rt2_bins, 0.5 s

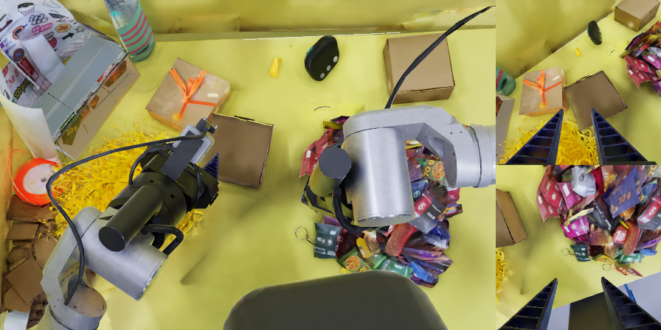R 244 -131 160, 0 0 -100, -50 -87 0, 62. L 381 59 155, 58 -47 -67, -69 -72 -10, 40. Camera 146 26 1122, 20 -3 -98, -15 -99 0

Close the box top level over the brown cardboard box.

1 128 128 128 128 128 128 100 128 128 128 128 128 128 156
